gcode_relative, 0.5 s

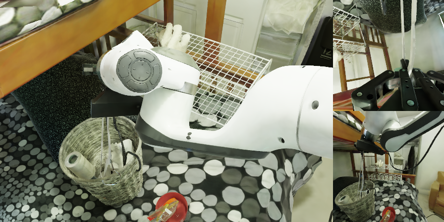R 639 430 555, 82 20 -54, -10 97 22, 5. Camera 3 396 1000, 70 -15 -70, -21 -98 0

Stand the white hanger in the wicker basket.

G91 G1 X37.2 Y10.0 Z-58.6 A-1.2 B6.2 C0.8 S0.4
